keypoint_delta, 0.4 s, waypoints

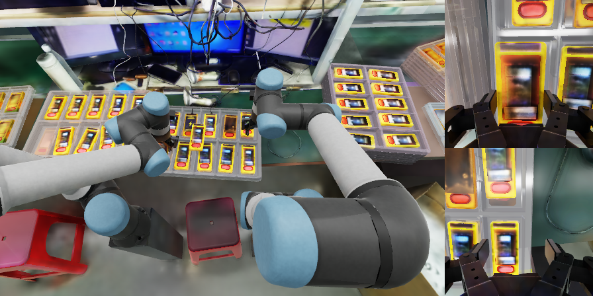R 135 783 490, 0 100 0, 100 0 -6, 68. L -251 836 457, -18 98 1, 98 18 -6, 55. Camera 925, 0 88 48, 100 0 0

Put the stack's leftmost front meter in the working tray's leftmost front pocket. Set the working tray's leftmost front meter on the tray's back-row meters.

R500500500505500500496500500 L499539498489498501511501501
